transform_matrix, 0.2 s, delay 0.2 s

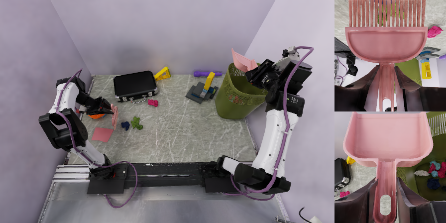R 337 -378 417, 96 -4 -26, -13 -92 -36, 26. L 294 297 175, 1 -47 -88, 100 -2 2, 22. Camera -122 7 858, 52 -3 -86, -2 -100 2
right matrix: 0.228 -0.132 0.965 0.337 -0.385 -0.922 -0.036 -0.378 0.894 -0.363 -0.261 0.417; gripper: 0.026
left matrix: 0.022 1.000 0.007 0.294 0.884 -0.016 -0.467 0.297 -0.467 0.016 -0.884 0.175; gripper: 0.022

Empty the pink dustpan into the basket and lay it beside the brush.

right matrix: 0.277 0.057 0.959 0.329 -0.262 -0.956 0.132 -0.313 0.924 -0.288 -0.250 0.403; gripper: 0.000
left matrix: 0.022 1.000 0.007 0.294 0.885 -0.016 -0.466 0.297 -0.466 0.016 -0.885 0.175; gripper: 0.000
